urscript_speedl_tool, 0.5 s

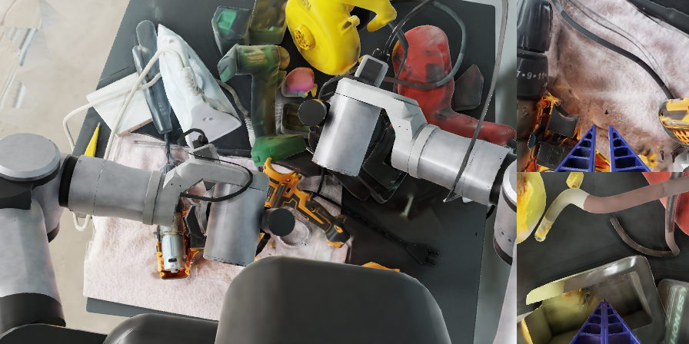R 164 1101 301, 16 92 35, 90 0 -43, 2. L -65 1089 131, -15 97 17, 94 8 34, 14. Camera 1145, 0 98 18, 100 0 0

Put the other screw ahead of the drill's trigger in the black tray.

speedl(in_tool([-0.003, 0.001, 0.016, 0.00, 0.00, 0.00]), a=5) # right
rq_move(255) # right
speedl(in_tool([-0.007, 0.002, 0.025, 0.00, 0.00, 0.00]), a=5) # left
rq_move(221) # left
